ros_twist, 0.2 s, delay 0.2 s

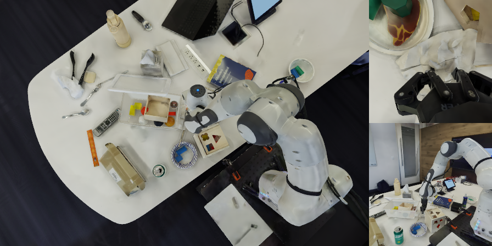R 531 65 35, -7 13 -99, -47 87 15, 41. Camera 354 265 1296, 14 -12 -98, -64 -77 0

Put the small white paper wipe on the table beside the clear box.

twist: {linear: {x: 0.000, y: 0.000, z: 0.000}, angular: {x: 0.00, y: 0.00, z: 0.00}}
gripper: {position: 0.002}
